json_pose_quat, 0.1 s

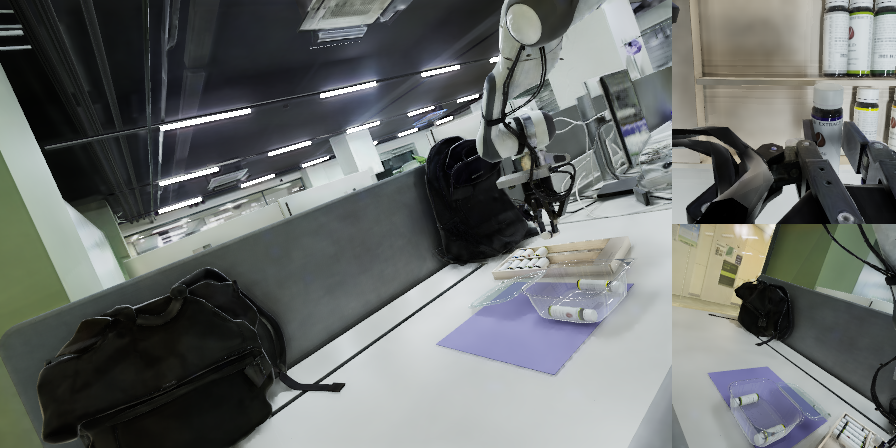R 577 -363 90, 0 17 -98, 100 7 1, 23. Camera 60 579 377, 86 -51 -5, -49 -79 -38
{"arm": {"position": [0.577, -0.363, 0.090], "rotation": [0.061, -0.680, -0.728, -0.062], "gripper": 0.023}}

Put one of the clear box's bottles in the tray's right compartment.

{"arm": {"position": [0.587, -0.364, 0.082], "rotation": [0.075, -0.673, -0.732, -0.071], "gripper": 0.000}}
